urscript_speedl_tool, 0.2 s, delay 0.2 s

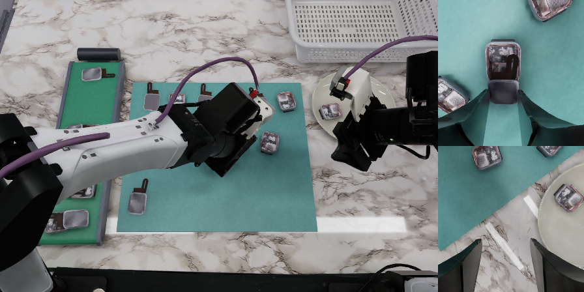R 238 593 267, -52 78 35, 57 1 82, 58. L 15 672 268, 33 88 33, 70 1 -72, 34. Camera 704, 1 92 40, 100 -1 0

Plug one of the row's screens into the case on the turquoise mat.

speedl(in_tool([0.000, 0.000, 0.000, 0.00, 0.00, 0.00]), a=5) # right
rq_move(84) # right
speedl(in_tool([-0.020, -0.004, 0.020, 0.01, -0.06, -0.03]), a=5) # left
rq_move(180) # left
